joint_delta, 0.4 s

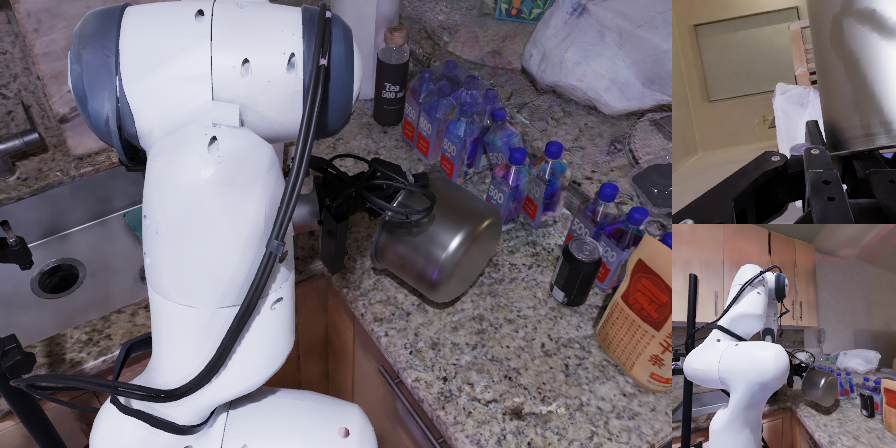R joints 37 17 10 -141 -101 91 78, 513 170 240, 84 -55 1, 10 15 -98, 10. Camera -124 -239 921, 51 47 -72, 68 -73 0

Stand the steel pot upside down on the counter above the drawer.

R516539474499464415321490
